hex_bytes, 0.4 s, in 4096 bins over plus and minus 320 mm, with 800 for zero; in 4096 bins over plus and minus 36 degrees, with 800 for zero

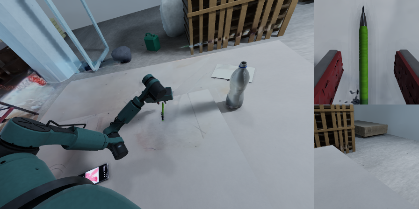R 512 332 -40, 58 -2 82, 82 1 -58, 86. L -112 587 554, 2 92 39, 100 0 -4, 34. Base. Head 37 52. Camera 647, -17 72 67, 97 23 0

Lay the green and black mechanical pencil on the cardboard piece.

8008008008008008000007E07EF8178157F57EC9A7800800800800800
